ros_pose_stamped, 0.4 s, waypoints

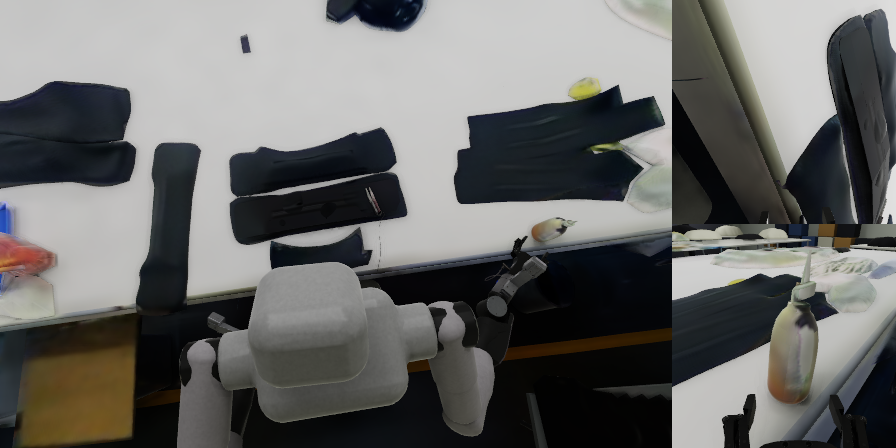R 178 -661 53, 63 -76 -17, -77 -64 0, 70. L 154 144 31, 73 -31 -61, 57 -24 79, 52. Camera 29 -23 1182, 27 -3 -96, -14 -99 -1
right_pose: {position: {x: 0.1777, y: -0.6612, z: 0.0530}, orientation: {x: 0.693, y: -0.328, z: 0.582, w: 0.273}}
right_gripper: {position: 0.0695}
left_pose: {position: {x: 0.1537, y: 0.1444, z: 0.0311}, orientation: {x: 0.748, y: 0.498, z: 0.242, w: 0.366}}
left_gripper: {position: 0.0522}

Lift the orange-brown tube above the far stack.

right_pose: {position: {x: 0.2200, y: -0.7176, z: 0.0441}, orientation: {x: 0.692, y: -0.326, z: 0.583, w: 0.275}}
right_gripper: {position: 0.0704}
left_pose: {position: {x: 0.1537, y: 0.1440, z: 0.0312}, orientation: {x: 0.747, y: 0.498, z: 0.243, w: 0.366}}
left_gripper: {position: 0.0529}
